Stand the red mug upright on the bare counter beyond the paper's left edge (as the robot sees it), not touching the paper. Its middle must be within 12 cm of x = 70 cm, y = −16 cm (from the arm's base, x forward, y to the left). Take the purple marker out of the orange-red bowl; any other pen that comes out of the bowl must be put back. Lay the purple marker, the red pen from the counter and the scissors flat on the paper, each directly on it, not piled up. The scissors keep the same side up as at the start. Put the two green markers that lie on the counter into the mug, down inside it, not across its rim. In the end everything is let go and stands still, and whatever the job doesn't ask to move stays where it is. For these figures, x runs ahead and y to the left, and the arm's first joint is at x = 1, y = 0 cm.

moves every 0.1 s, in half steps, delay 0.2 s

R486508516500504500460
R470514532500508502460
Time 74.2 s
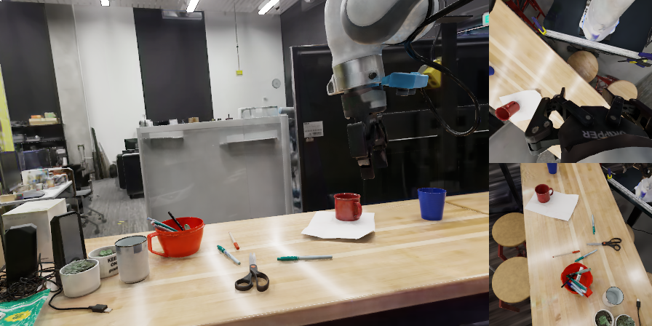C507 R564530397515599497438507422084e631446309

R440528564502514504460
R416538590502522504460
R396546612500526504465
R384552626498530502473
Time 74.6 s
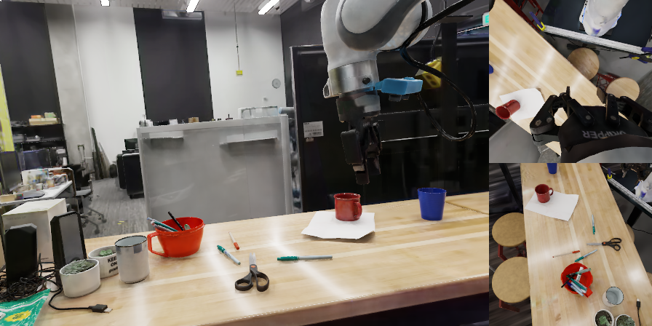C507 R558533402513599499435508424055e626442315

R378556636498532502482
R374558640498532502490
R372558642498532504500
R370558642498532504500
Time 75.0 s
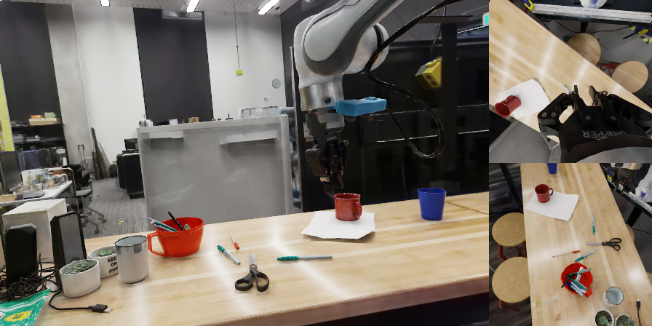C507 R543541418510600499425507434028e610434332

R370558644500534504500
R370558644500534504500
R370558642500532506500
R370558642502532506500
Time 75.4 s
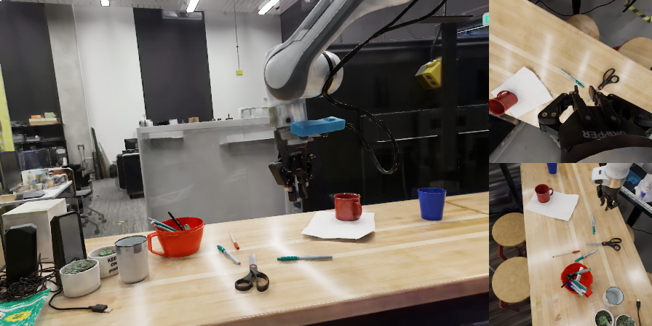C507 R529548434508600499417506444028e595433351

R370558642502532508500
R368558644502532508500
R366558642502532508500
R366558644502532508500
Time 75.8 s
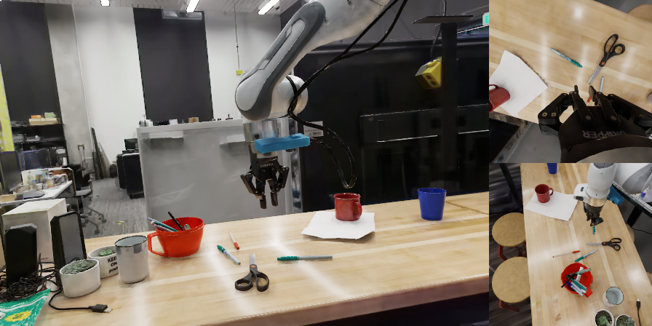C507 R510557454505600499409504458028e578441371

R374554632502530506500
R384550620500528506500
R410536592500522504500
R430524568498516502500
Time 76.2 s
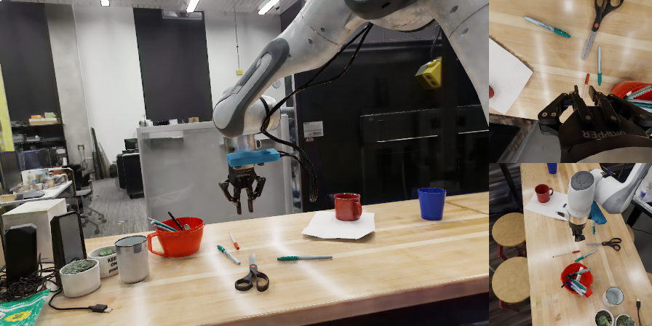C507 R494565472501600501404501471028e566453385

R456508542498510500500
R472496526498508500500
R484490514
R490490508
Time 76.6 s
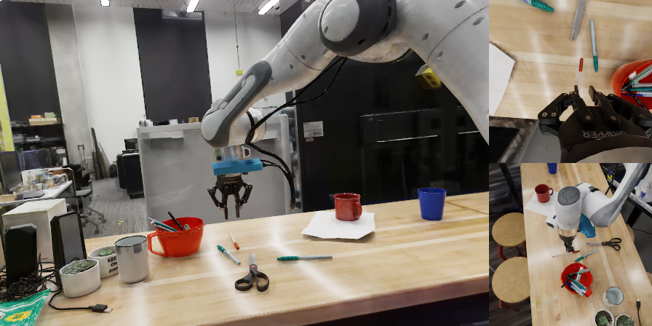C507 R486569480500600501403500476028e560462392

R494490504
R494492502
R496494502
R496498502
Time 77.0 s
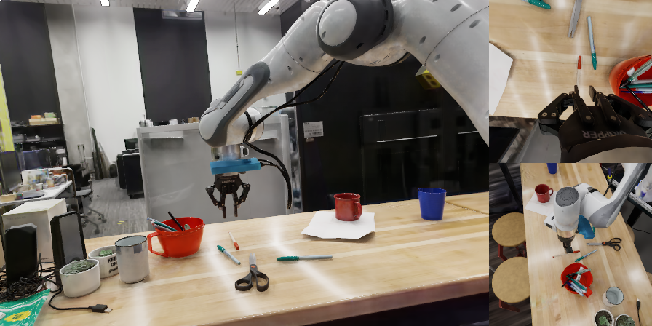C507 R485568480499600501403500478028e559464393

hold
hold
hold
hold
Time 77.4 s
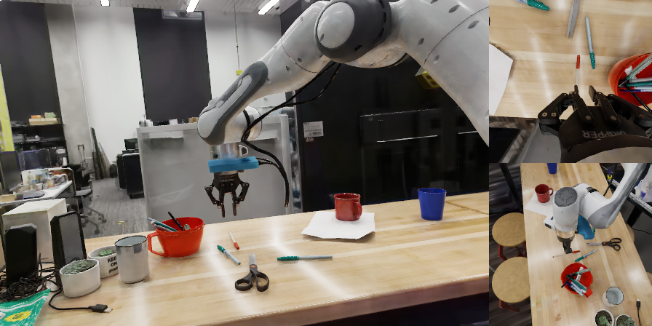C507 R485568481500600500402500479028e559464393

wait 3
R502506494508492502500
R502512492516486506500
R504526484532472512500
R512536476546460516500
R520542464550454516500
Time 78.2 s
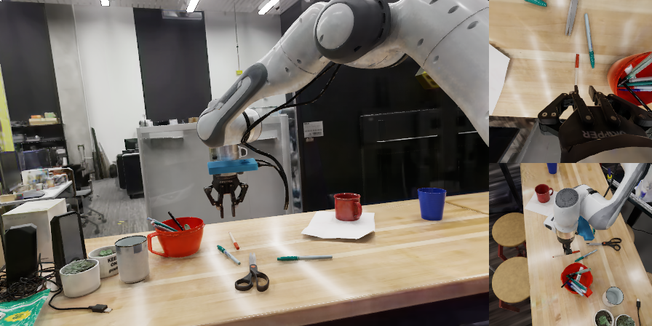C507 R483570482497600506403498476028e559463392

R528542454550454514500
R528542456534464508500
R526544460520476504500
R520534470510484502500
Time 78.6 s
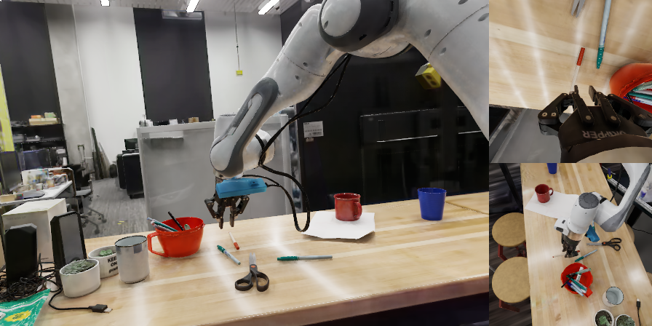C507 R482578481488596525408498461028e559460389

R512524482508488502500
R506522488506488502500
R504524492506490502500
R502518492506490502500
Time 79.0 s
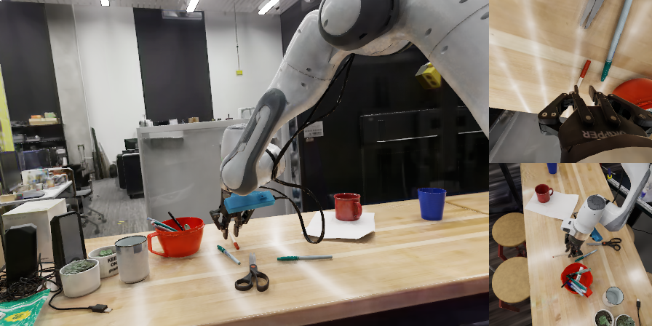C507 R485584478486595529410499457028e559460389

R502512492506490502500
R502506492506490502500
R500500492506490500500
R500498492506490500500
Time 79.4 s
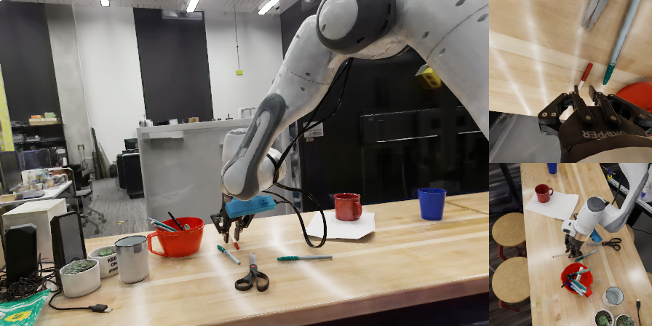C507 R485587478485595529410499457028e558461389

R500498492506490500500
R502500492504492502500
R504500492502494500500
R506498494
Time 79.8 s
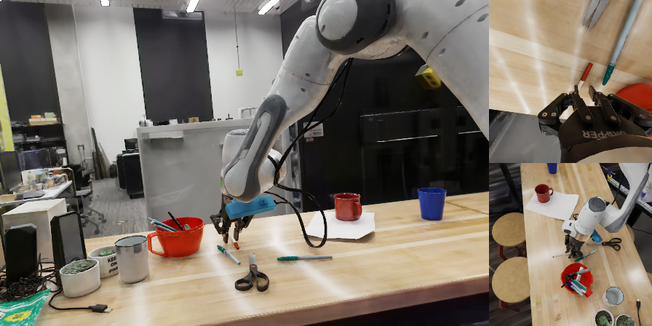C507 R484587477484594530411500454028e558461389

R504494496
R504492498
R502492500
R502494500
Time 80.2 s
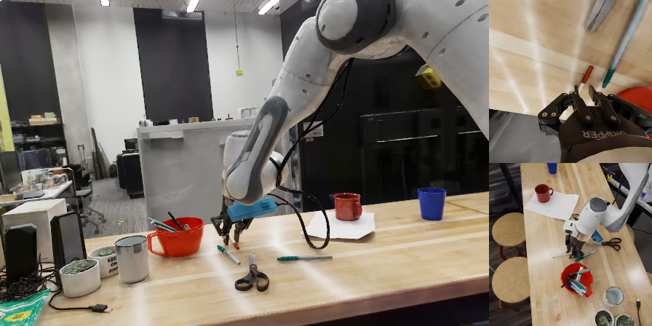C507 R485587477484594530412500452028e558461389

hold
hold
hold
hold
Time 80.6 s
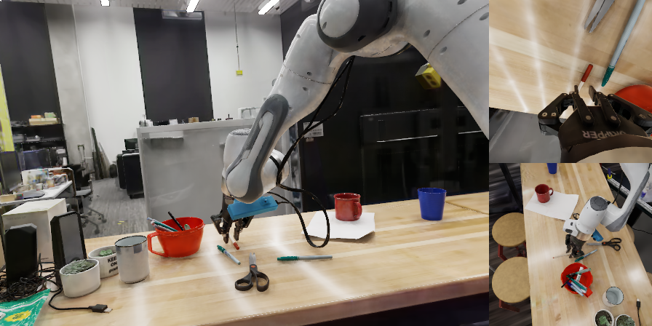C507 R485586477484594531412500453028e559460389

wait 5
R500502500492506498500
R502502500484512494500
R504500506472524490500
R500498512462532488500
R494498516460536488500
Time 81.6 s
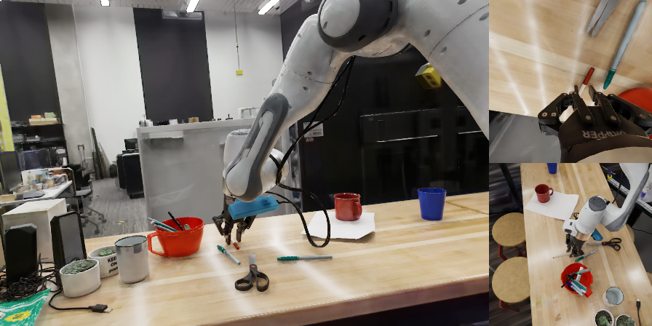C507 R488587476489596525410501456028e559461389

R486504518460538490500
R480516520468532492500
R476522518474528496500
R474526516484520498500
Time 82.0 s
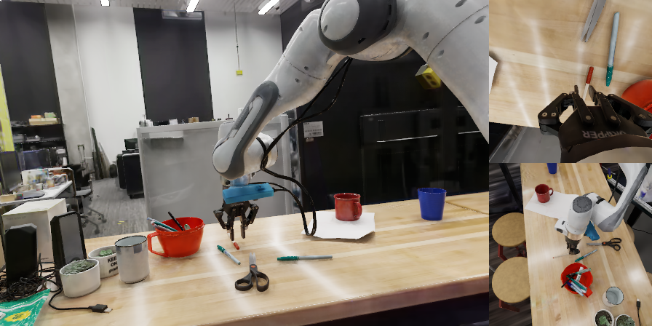C507 R490584476499600507405501470028e559463392

R476522512492514500500
R476518510496510502500
R478514506496510502500
R480510506496510502500
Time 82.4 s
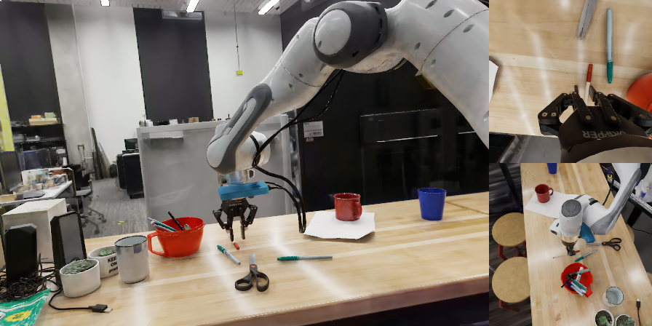C507 R490586477501600502403501474028e558467395

R484508506498508502500
R488506506
R494504504
hold
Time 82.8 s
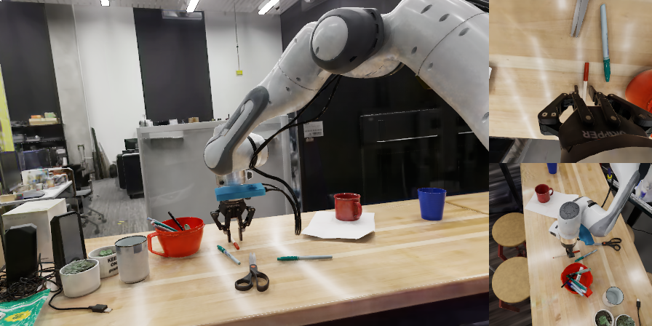C507 R488587478500600500403500477028e557468395

hold
hold
R502498498
R504498498
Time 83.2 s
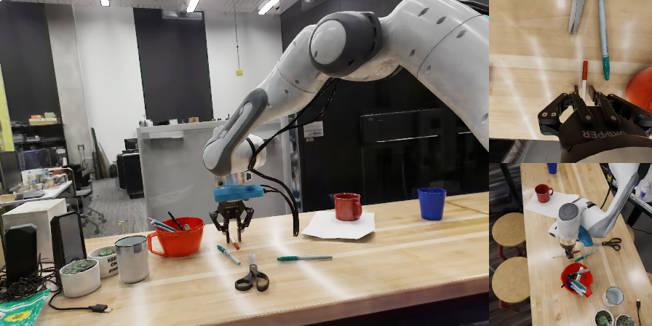C507 R487588478500600500402500478028e557470396

R504498498
R504498498
R504498498
R504498498
R504498498
R504498498500498500472
R504498498500498500472
R504500498500498500475
R504500498500498500484
R504474498500500500492
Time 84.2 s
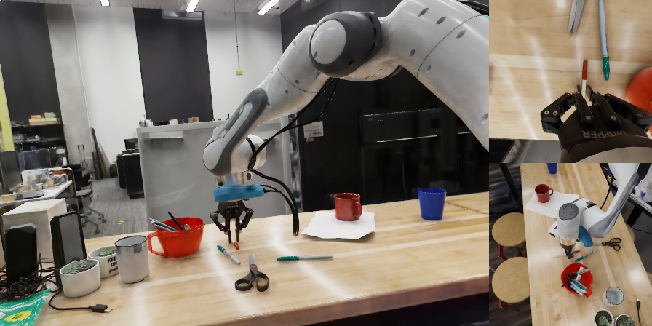C507 R487588478500600500402500478008e557469396

R504448498500502500493
R536426506500518500493
R568414516500532500493
R618434528500540500493
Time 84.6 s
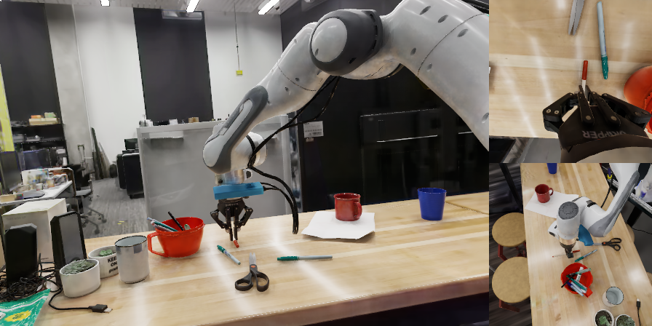C507 R487583479500600500402500480007e558467395

R652458536500540500493
R674484539498542500493
R678496539498542500493
R672500539500544502493
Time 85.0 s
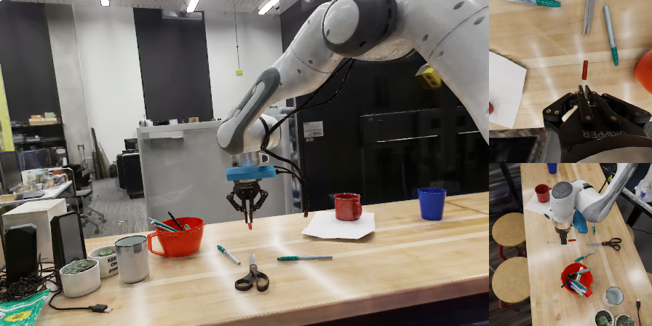C507 R507574486501600500400501498007e565460393

R666500540504544502493
R660500544506542502493
R658502546506540502493
R638518542506538502493
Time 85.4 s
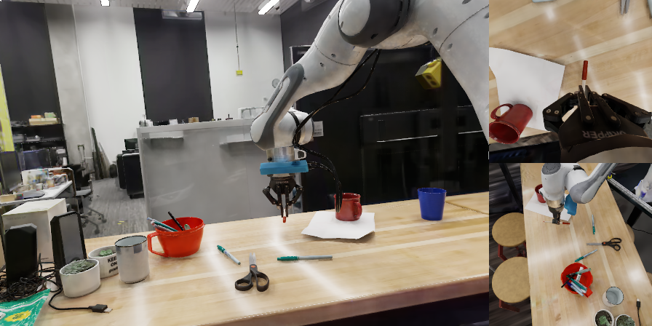C507 R535575493501600498402502519007e573456394

R618536538506536502493
R568554526506524502493
R526568518506514502493
R498566514506508502493
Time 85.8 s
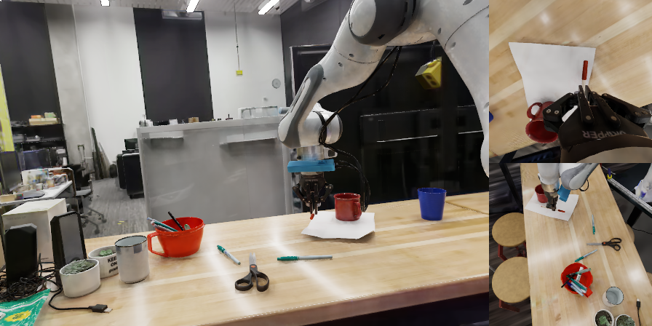C507 R556577498501600498407501536007e579456396

R486560514506504500493
R486542516506504500493
R488526516506504500493
R488514518506504502493
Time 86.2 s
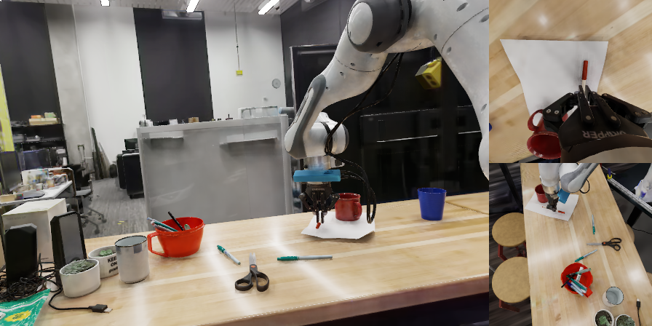C507 R558585497501600498407502538007e579458398

R488508518506502502493
R488508518506502502493
R488508518506502500493
R490508516
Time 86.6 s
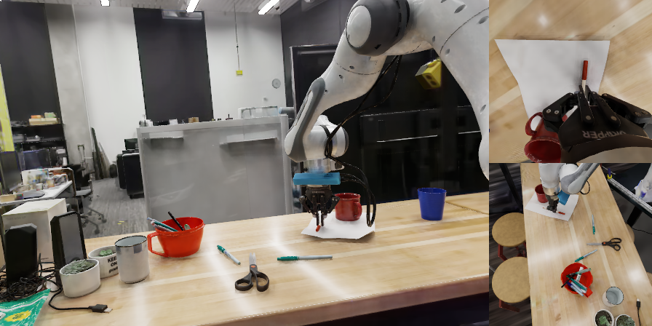C507 R557586497500600498408501538007e578459399

R494508512
R496506510
R498502508
R500500506
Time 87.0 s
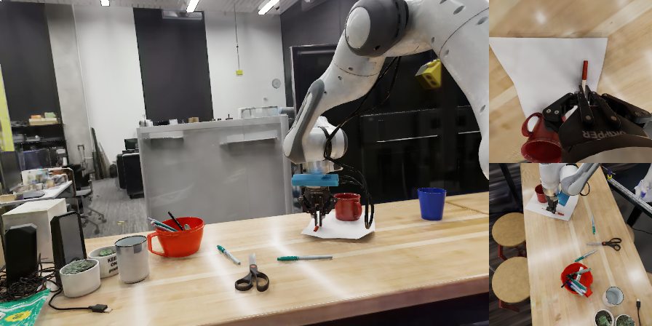C507 R556587499500600500408500539007e578459399

hold
hold
hold
R502498498
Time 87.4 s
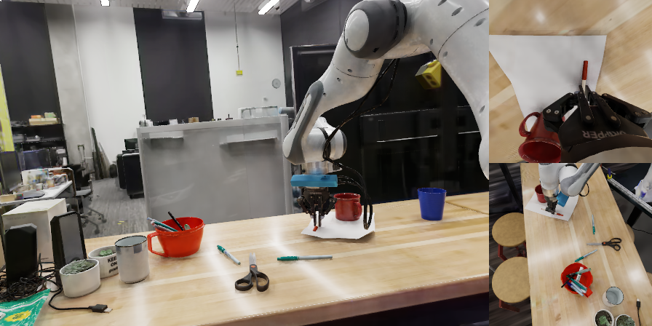C507 R556587500500600500408500539007e578460400

R502498496
R502498496
R502498496
R504498498
R504498498
R504498498500500500533
R504498496500500500533
R502474496500500500531
R502448496500500500523
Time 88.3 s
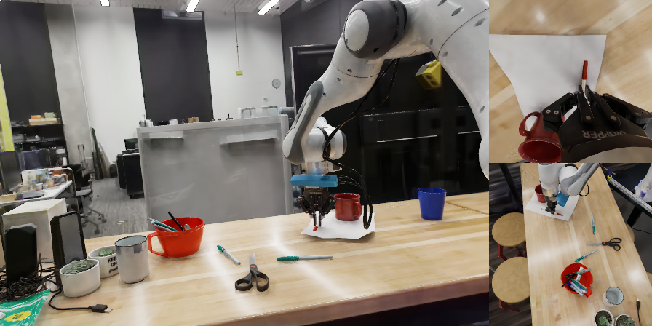C507 R556587500500600501408500539017e578460400

R518410510496506496515
R532378522494510492507
R564368552494512490500
R586374576494512490500
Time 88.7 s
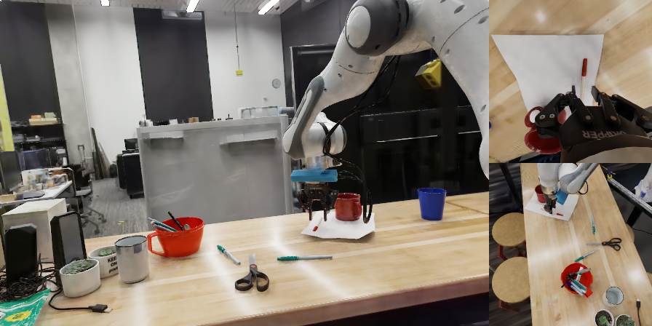C507 R558579501502600500409502541040e579458399

R598404590494514492500
R602434596492514492500
R574486578494508494500
R544528560494504494500
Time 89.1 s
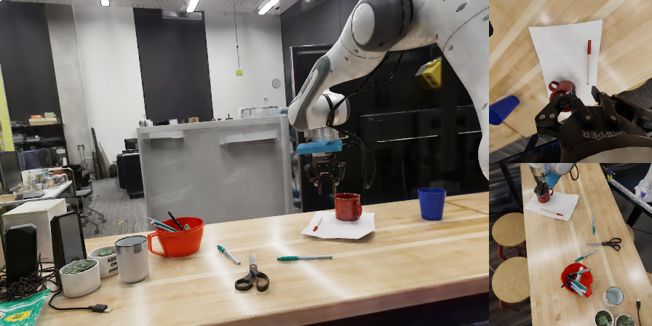C507 R572559512507600498413507548040e581458399

R514542536496498498500
R500534520496496498500
R496516512
R496502510
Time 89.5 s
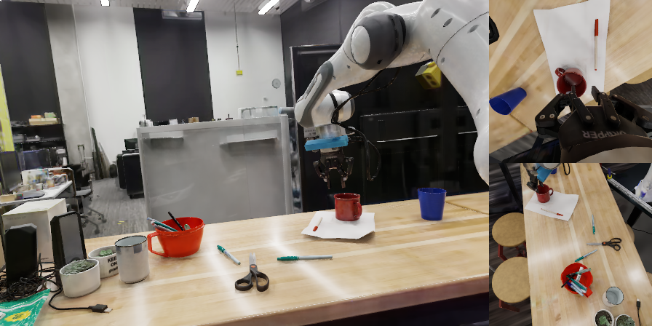C507 R578563518510599496414511550040e583463404

R498496508
R498498504
hold
R500504502
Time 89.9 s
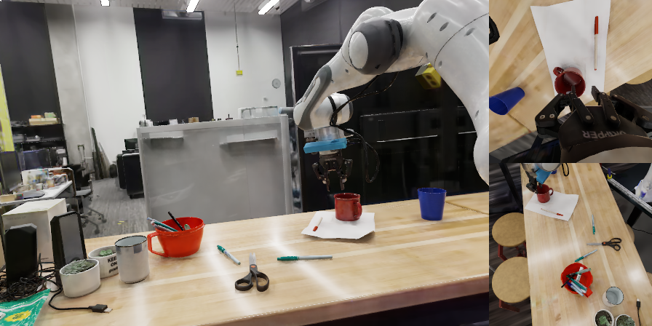C507 R577562519510599496414511550040e582465406

R500506502
R500504502
hold
hold
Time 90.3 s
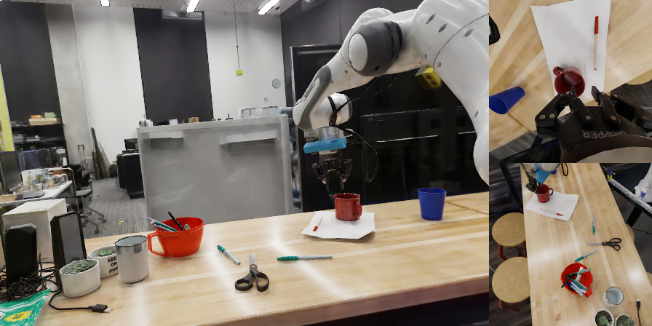C507 R578563519510599495414511549040e582465406

hold
R496498498
hold
hold
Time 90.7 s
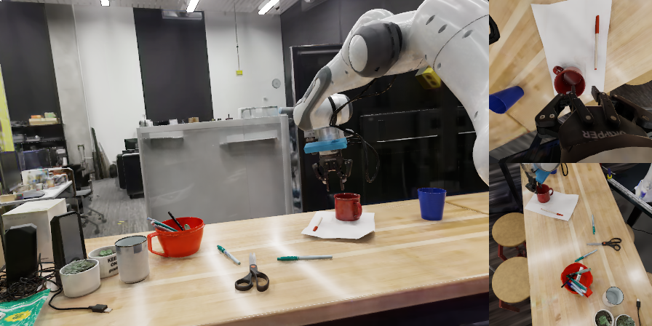C507 R578563520510599495413511549040e582466407

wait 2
R500516498
R498532500
R498544500
R498550502
R498548504
R498540508
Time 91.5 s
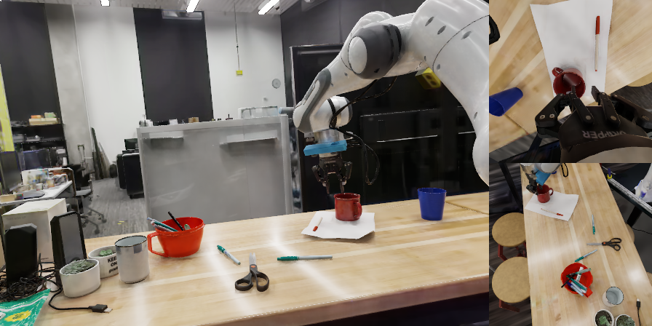C507 R577567519510599493413512549040e582467407

R498534510
R498530510
R498522510506500502500
R498516508506500502500
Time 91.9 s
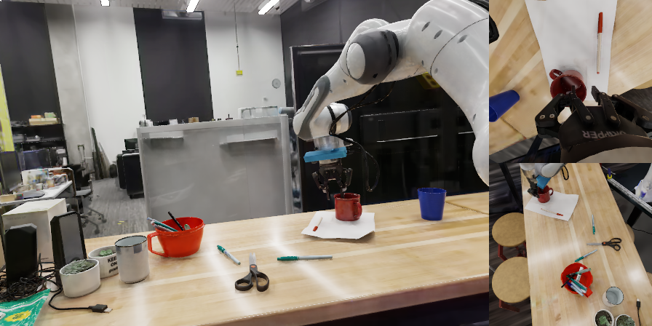C507 R577572519510599493413513549040e582469409

R498512508506500502500
R498508508
R498508508
R500508506
